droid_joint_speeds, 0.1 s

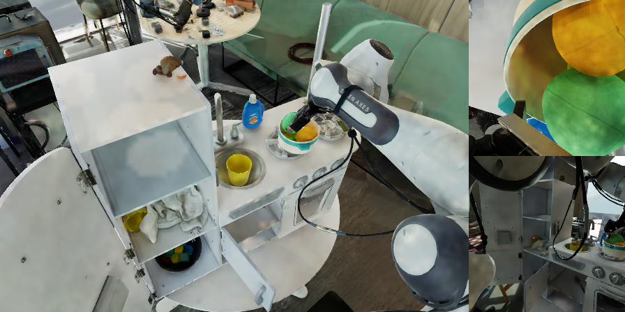R joints 76 -23 -107 -98 3 122 -60, 568 -369 96, 46 20 -87, -39 92 0, 88. Camera 84 221 780, 53 -40 -75, -60 -80 0

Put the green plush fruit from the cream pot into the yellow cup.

[0.00, 0.00, 0.00, 0.00, 0.00, 0.00, 0.00, 0.05]
